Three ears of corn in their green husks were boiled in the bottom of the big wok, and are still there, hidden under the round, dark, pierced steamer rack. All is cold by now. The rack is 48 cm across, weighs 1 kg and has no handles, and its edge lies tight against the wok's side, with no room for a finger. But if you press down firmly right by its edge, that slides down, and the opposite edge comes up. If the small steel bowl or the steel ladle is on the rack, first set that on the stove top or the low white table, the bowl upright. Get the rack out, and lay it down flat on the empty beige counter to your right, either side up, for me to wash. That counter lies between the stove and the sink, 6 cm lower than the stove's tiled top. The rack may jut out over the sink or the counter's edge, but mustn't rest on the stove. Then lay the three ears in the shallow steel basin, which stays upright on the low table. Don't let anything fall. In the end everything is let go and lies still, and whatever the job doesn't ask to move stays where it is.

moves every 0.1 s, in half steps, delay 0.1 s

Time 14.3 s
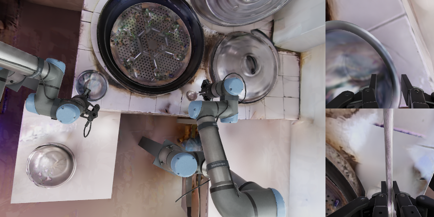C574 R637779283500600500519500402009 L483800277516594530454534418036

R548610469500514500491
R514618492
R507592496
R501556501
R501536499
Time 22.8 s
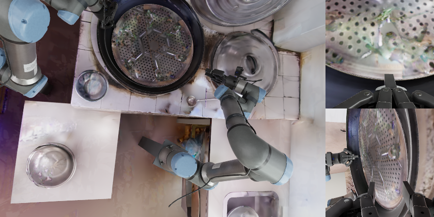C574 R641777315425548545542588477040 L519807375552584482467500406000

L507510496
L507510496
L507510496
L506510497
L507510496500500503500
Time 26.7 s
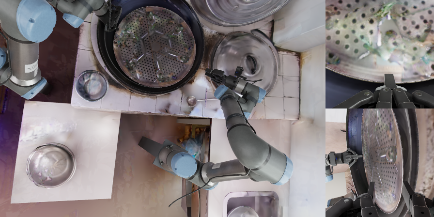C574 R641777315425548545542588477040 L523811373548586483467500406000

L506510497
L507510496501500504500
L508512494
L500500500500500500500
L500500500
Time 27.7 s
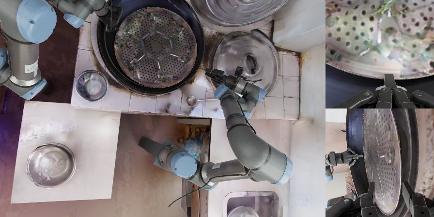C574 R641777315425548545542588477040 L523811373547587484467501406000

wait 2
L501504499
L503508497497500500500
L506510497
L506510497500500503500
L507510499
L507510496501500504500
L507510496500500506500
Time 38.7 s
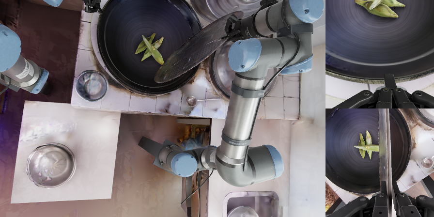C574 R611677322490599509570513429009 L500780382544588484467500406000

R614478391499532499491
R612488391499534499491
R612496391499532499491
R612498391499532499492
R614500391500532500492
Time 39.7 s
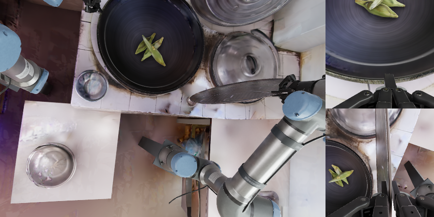C574 R664674273497600509525509404008 L500780382544588484467500406000

R614506397500536497492
R616508398501536499492
R619510401501536499492
R620512399500536500492
R620510402500536500492
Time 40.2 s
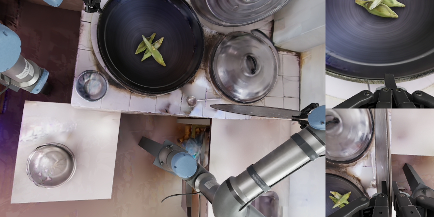C574 R690677249500600509497509400008 L500780382544588484467500406000

R622512401500538500492
R622514404501538499492
R622514404501538499492
R623516405501538499492 L517500494500498503514
R624516404500538500492 L533500490501496507500
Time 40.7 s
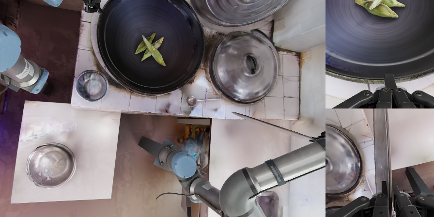C574 R718680226502600508468509406008 L500780381544588484467500406000

R620518408500538500492 L574502477503490514516
R616516409500536497492 L599504469504486521500
R603522416500534497492 L626504459504482524516
R596526421501532499492 L630504457504480527514
R578538431501526499492 L636504455504480527527
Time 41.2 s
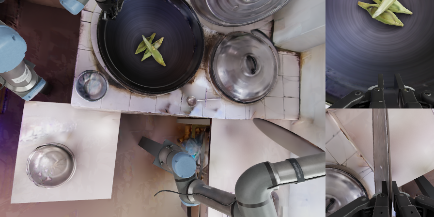C574 R744685206505600507442508419007 L519781375533594490477498403023

R565546438503522497493 L636504455504480530515
R535556456504514496493 L636504455504480530527
R517562466504510496493 L634506456504480530516
R496564482504504496493 L627506457504482527525
R490558484504502496493 L620506459504482524514
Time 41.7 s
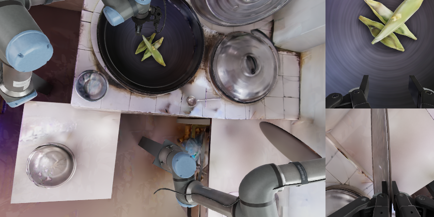C574 R754698194507599508432511428007 L551781366512599498493498400058

R489544492 L590504469503488520516
R493528493503500497493 L564506476503490514505
R497510497 L528504489501496507500
L511504494
R501494501
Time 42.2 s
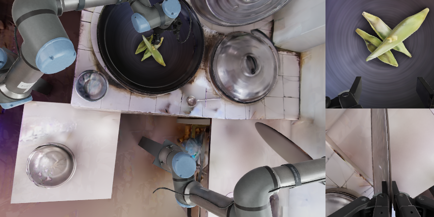C574 R752707192508599510432513428007 L567781360500600500502500400075

R501494501
R501494501
R500494500
R500496500
hold
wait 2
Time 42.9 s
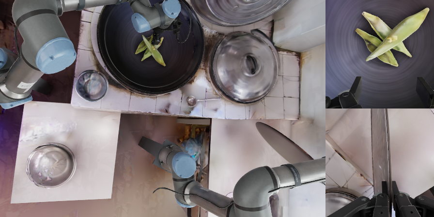C574 R752706192509599510432514428007 L567782360500600500501500400075

hold
R496506493503500497493
R489514486
R473532470507500493493
R462546462510500490493
R449558449514500486493
R446562443516498484493
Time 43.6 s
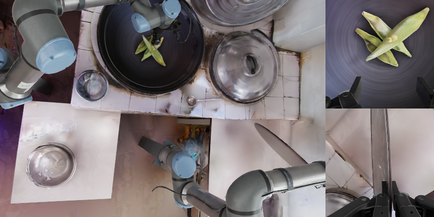C574 R747712187515598515433521429007 L567782360500600500501500400075

R436568434520498483493
R432572429523500480493
R426580424524500479493
R426584421524500476493
R424594421525500475493
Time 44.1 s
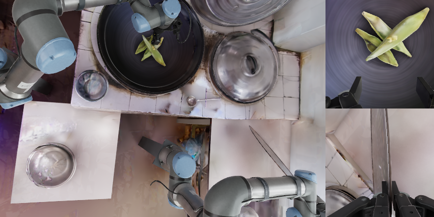C574 R733728171529590531438543434007 L567782360500600500501500400075

R424602421527500476493
R425612425528500475493
R429616427528500475493
R435626435528500475514
R442628439530500476500
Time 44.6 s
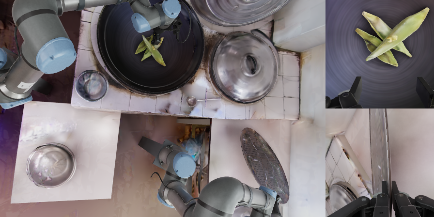C574 R716752153547573549450568446007 L567782360500600500501500400075

R448632448525500480511
R453630453521500484500
R462628465511500492505
R467624470506500497508
R473616479503500500513
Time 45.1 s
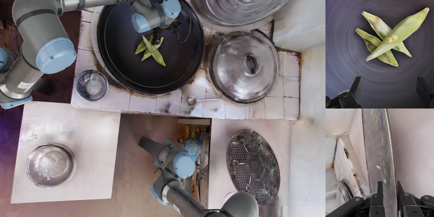C574 R706780142556558559461582458022 L567782360500600500501500400075

R476612482501500501506
R482600487501500501508
R484592490
R489576494
R490568496
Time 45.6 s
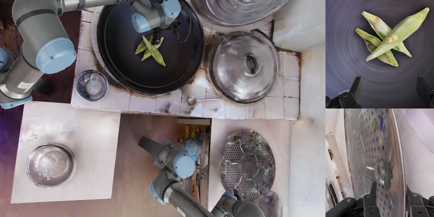C574 R702802137557557559461582458034 L567782360500600500501500400075

R493550499
R494542500
R496528501
R496524501
R497514500
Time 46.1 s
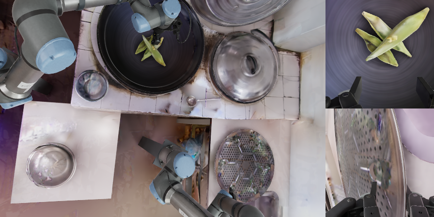C574 R701812137556557559461582458034 L567782360500600500501500400075

R499510501
R497506503
R497504503
R497504503
R497504503
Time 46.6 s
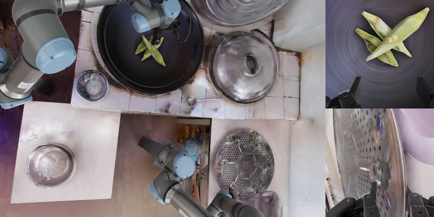C574 R701813137556557559461582458034 L567782360500600500501500400075

R497504503
R497502503
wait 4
R497502497494500506500
R494502494489500508500
R492504489479500518500
R489504486472500525500
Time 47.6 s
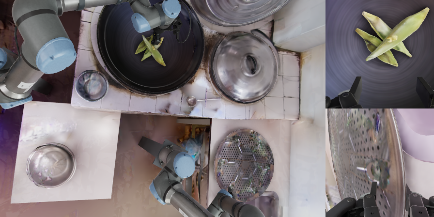C574 R700814136554562557457578455034 L567782360500600500501500400075

R484502482479500521500
R482500479489500511500
R470496467
R463490455
R456446448
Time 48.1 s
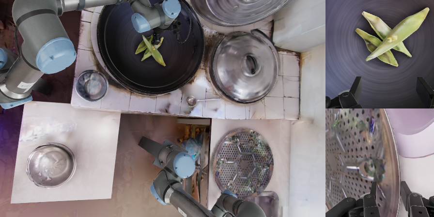C574 R695814131546574549449567447034 L567782360500600500501500400075

R458404452
R462366456
R466362460
R476390470
R484424479
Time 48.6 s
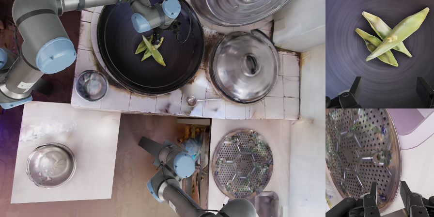C574 R686791122546574549449567447034 L567782360500600500501500400075

R493468490
R497486494
hold
hold
L504506496500508500500
L510512493500514500500
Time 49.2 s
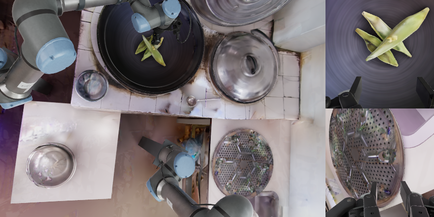C574 R684784120546574549449567447034 L567782360500600500501500400075

L523526483501530501500
L530536476500540503500
L535546470501550504500
L535546473500552503500
L537548472501554501500
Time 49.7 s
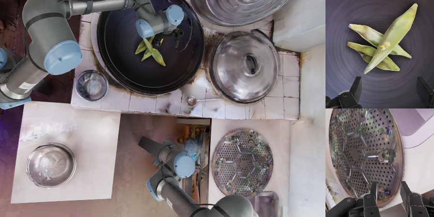C574 R684784120546574549449567446034 L572789356498600501474500404075

L538546473501552501500
L538548470503552503494
L537548472501552504494
L535560473501552504493
L534568475500548503500
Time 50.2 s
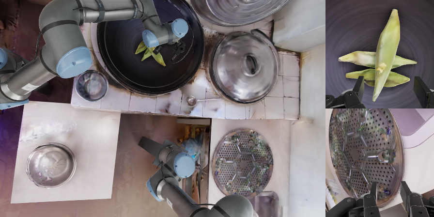C574 R684784120546574549449567446034 L581800350497600503437500423069

L521566484501530501500
L508554492500512500500
L499530499
L499514499
hold
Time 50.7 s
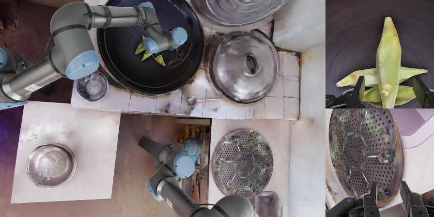C574 R684784120546574549449567446034 L584812347497600504424500435068

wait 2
L499514499
L499530499
L499546499
L499552499
L497552497
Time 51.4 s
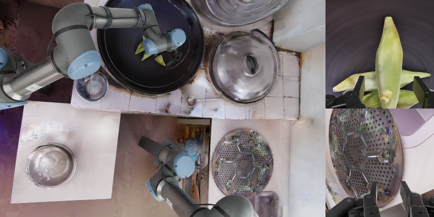C574 R684784120546574549449567446034 L584817347497600504424500435068

L497550497
L497538497
L499528499
L499520499
L500520500
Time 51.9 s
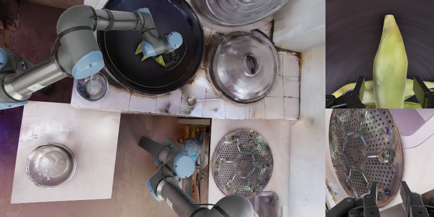C574 R684784120546574549449567446034 L584826347497600504424500435068

L497520500
L497518500
L500508500500500500460
L501500499500500500460
L500496500500500500460
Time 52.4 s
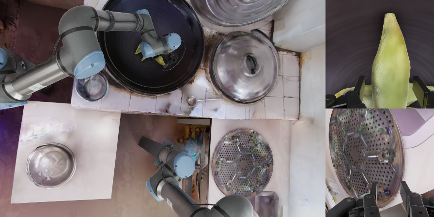C574 R684784120546574549449567446034 L584829347497600504424500435059

L499498499500500500460
L499498499500502500460
L500498500500500500460
L500498500500500500460
hold
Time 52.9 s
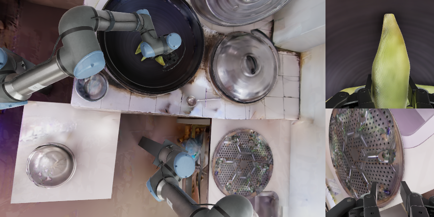C574 R684784120546574549449567446034 L583829347497600504424500435045

hold
hold
L500478500
L501458499
L497412494
L494380492
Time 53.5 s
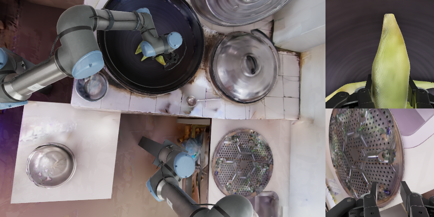C574 R684784120546574549449567446034 L583824347497600504424500435045

L467364467
L443374449
L415394427
L407406421
L400420411
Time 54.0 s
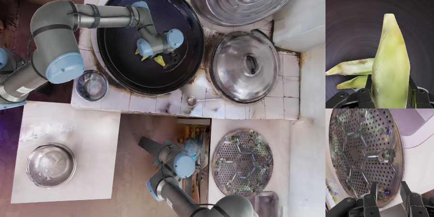C574 R684784120546574549449567446034 L572797337497600504424500435045

L401422410
L400434400
L401442393
L405458383
L408468380499498499490
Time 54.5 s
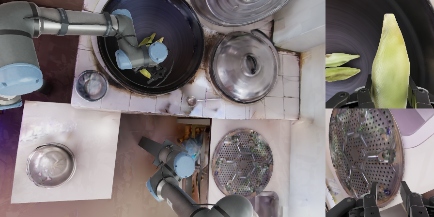C574 R684784120546574549449567446034 L549781314497600504424500435045

L412484373
L415490370499496499490
L419500366499496499490
L419502366
L419506366499496499490
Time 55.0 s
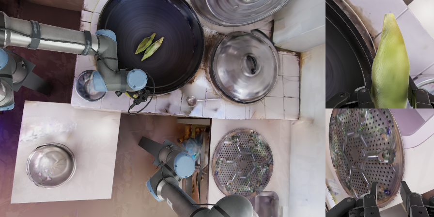C574 R684784120546574549449567446034 L529778285498600503426500433045

L419504366499496499490
L419508369499496499490
L418510367499496499490
L415520370
L412526373499496499490
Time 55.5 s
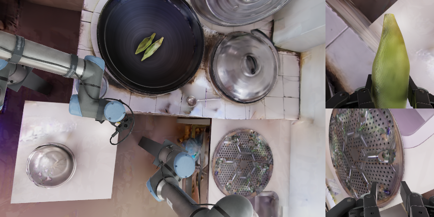C574 R684784120546574549449567446034 L510780254498600502428500431045

L409536378
L407540381499496499490
L405552386
L404560393
L402572400499498499490
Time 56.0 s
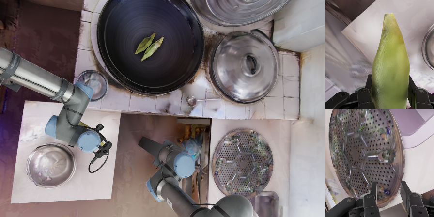C574 R684784120546574549449567446034 L489788227499600501429500429045

L401576404
L400586414
L400592419
L400602431
L401606435
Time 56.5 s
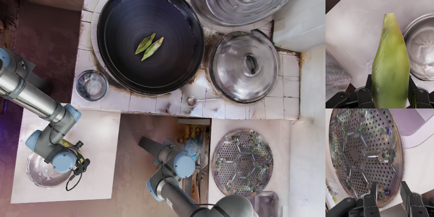C574 R684784120546574549449567446034 L466807206500600500430500429045

L402608442
L402610442
L402612442
L401612444
L405608445
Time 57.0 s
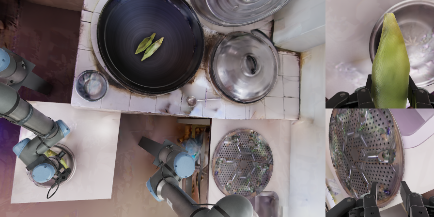C574 R684784120546574549449567446034 L444831192500600500430500429045

L409604446
L431578459
L450556470
L479526487
L492514494
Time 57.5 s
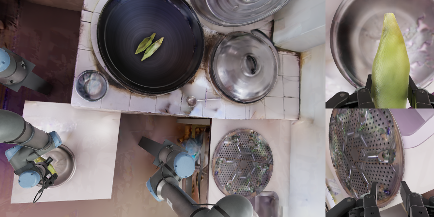C574 R684784120546574549449567446034 L428850183500600500430500429045

hold
hold
L507516493
L516528484
L537560463
L552584450
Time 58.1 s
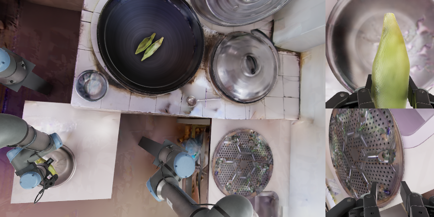C574 R684784120546574549449567446034 L429854180500600500430500429045

L551600452
L540598463
L518582482
L508570492
L499546501
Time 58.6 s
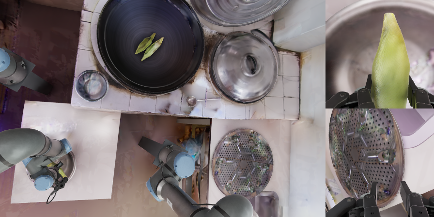C574 R684784120546574549449567446034 L438874172500600500430500429045

L500532500
L500518500
L500518500
L500510500
L500506500
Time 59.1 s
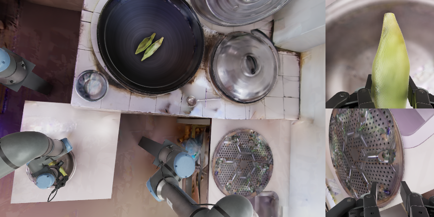C574 R684784120546574549449567446034 L438880172500600500430500429045

hold
hold
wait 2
L500500500500500500516
L500500500500500500516
L500500500500500500516
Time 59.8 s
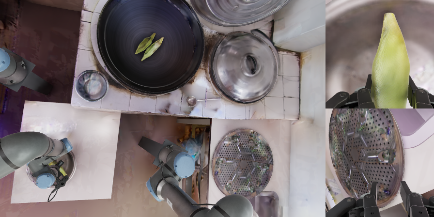C574 R684784120546574549449567446034 L438880172500600500430500429047

L500500500500500500511
hold
hold
L500480500
L500460500
L500410500
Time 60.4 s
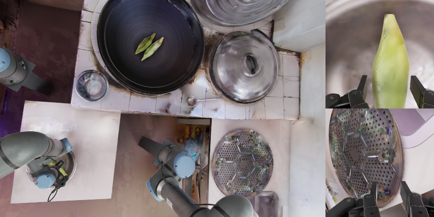C574 R684784120546574549449567446034 L438879172500600500430500429060

L501376501
L516350513
L528350525
L550358544
L561368555
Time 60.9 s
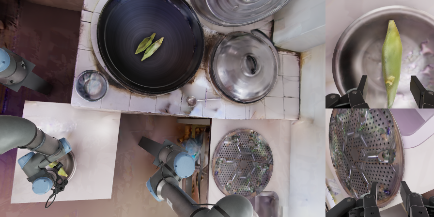C574 R684784120546574549449567446034 L441850175500600500430500429060

L575380569
L579384573
L582388576
L581388575
L581390578
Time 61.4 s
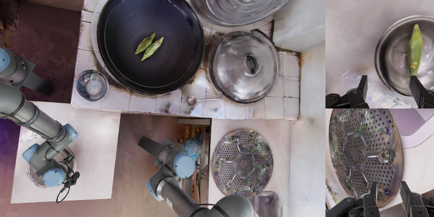C574 R684784120546574549449567446034 L458823191500600500430500429060

L584390581
L584398586500496500500
L585402590500492500500
L586412598500490500500
L588416602500488500500
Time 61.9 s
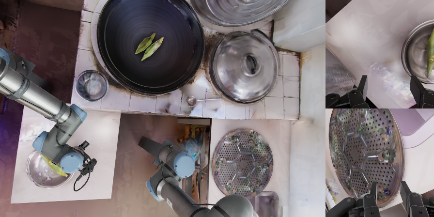C574 R684784120546574549449567446034 L477800210500600500432500426060

L589428609500486500500
L589434612499484499500
L588446619499480499500
L586452620500478500500
L586462626500476500500
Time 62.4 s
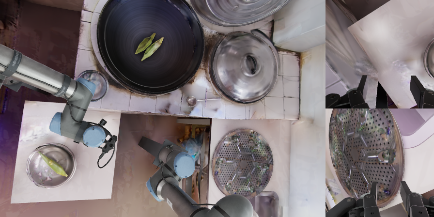C574 R684784120546574549449567446034 L498784236500600500442500418060

L585468627500476500500
L584478631500472500500
L582482633500470500500
L581490634500470500500
L581494634500470500500
